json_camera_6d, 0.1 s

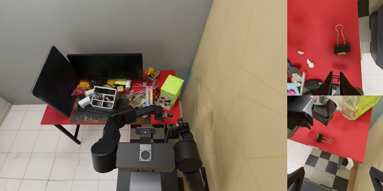R 254 235 1276, -23 -29 93, 95 -29 15, 99. L 134 177 1383, 14 36 92, -18 92 -34, 11. Camera 1323, -3 -54 -84
{"right": {"position": [0.254, 0.235, 1.276], "rotation": [-0.224, -0.912, -0.343, 0.946, -0.288, 0.147], "gripper": 0.099}, "left": {"position": [0.134, 0.177, 1.383], "rotation": [0.975, 0.114, -0.192, -0.175, 0.924, -0.339], "gripper": 0.011}}

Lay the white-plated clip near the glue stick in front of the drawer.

{"right": {"position": [0.254, 0.235, 1.276], "rotation": [-0.225, -0.912, -0.342, 0.946, -0.289, 0.147], "gripper": 0.098}, "left": {"position": [0.137, 0.187, 1.399], "rotation": [0.974, 0.122, -0.190, -0.183, 0.920, -0.347], "gripper": 0.000}}
